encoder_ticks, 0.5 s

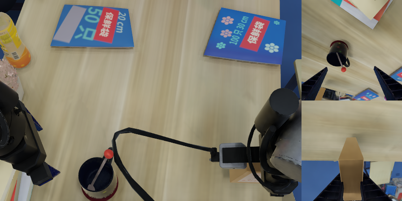R joints -65 -64 54 -117 -72 91 -120, 362 -211 188, 10 0 -99, 99 10 10, 30. L joints -46 82 -42 -122 83 72 -88, 334 232 186, 10 -14 -99, 82 57 0, 103. Camera 136 -10 884, 44 6 -90, 14 -99 0
1312,1320,2660,718,1227,3087,687,30,1528,2978,1566,657,2990,2865,1051,103

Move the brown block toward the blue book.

1298,1343,2682,779,1340,3008,675,0,1528,2978,1566,657,2990,2865,1051,103
